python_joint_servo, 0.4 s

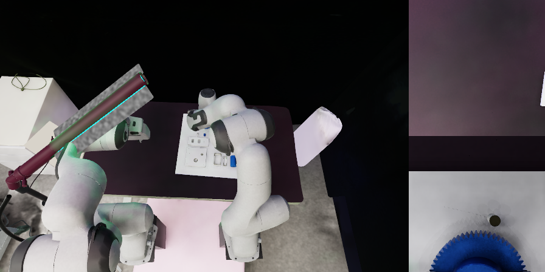R joints 14 34 1 -118 -2 151 67, 567 -95 42, 0 0 -100, -10 -100 0, 33. L joints 1 -38 0 -159 -1 121 46, 331 256 299, 0 -2 -100, 1 -100 2, 78. Camera -139 -40 1236, 46 -3 -89, -3 -100 2
right.servo_j([0.246, 0.590, 0.022, -2.052, -0.031, 2.644, 1.172])
right.gripper.move(0.033)
left.servo_j([0.016, -0.656, 0.007, -2.767, -0.010, 2.106, 0.804])
left.gripper.move(0.078)

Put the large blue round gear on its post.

right.servo_j([0.247, 0.625, 0.020, -2.041, -0.032, 2.669, 1.172])
right.gripper.move(0.000)
